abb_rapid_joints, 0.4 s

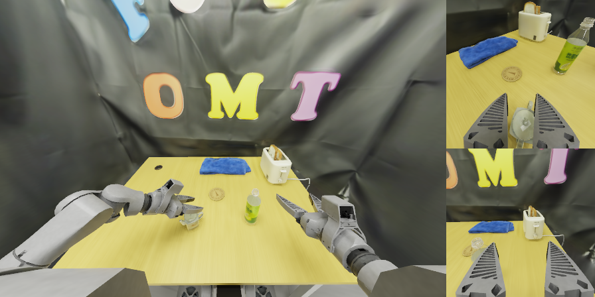R joints -144 3 9 -166 5 -23 6, 214 -257 234, 93 1 -36, 1 -100 0, 119. L joints 97 47 -12 -140 -27 56 -33, 276 151 105, 48 -54 -69, -74 -67 1, 65. Base. Camera -118 26 648, 86 -1 -51, -1 -100 1
T_ROB_R: MoveAbsJ [-144.1,3.1,8.8,-166.4,5.3,-23.2,6.1], vmax, fine, tool0;
T_ROB_R: g_MoveTo 118.8;
T_ROB_L: MoveAbsJ [96.7,46.7,-12.2,-140.1,-26.8,56.3,-33.4], vmax, fine, tool0;
T_ROB_L: g_MoveTo 64.8;
Set_base [0.0,0.0,0.0];

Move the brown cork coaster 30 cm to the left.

T_ROB_L: MoveAbsJ [81.9,49.3,0.8,-132.6,-26.8,58.0,-33.6], vmax, fine, tool0;
T_ROB_L: g_MoveTo 82.8;
Set_base [0.0,0.0,-0.1];
